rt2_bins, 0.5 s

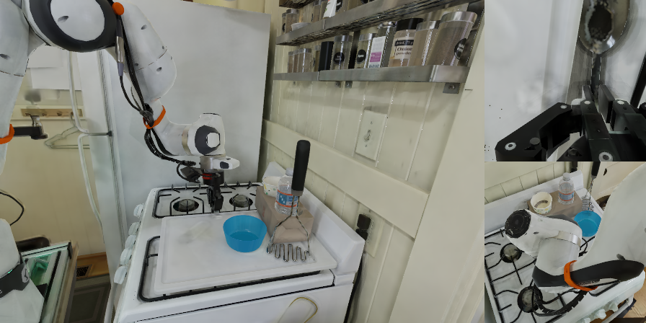R 530 144 40, -1 -19 -98, 9 98 -19, 11. Camera 259 -536 493, 45 83 -32, 89 -46 6

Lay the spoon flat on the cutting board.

0 129 133 133 127 127 102 255
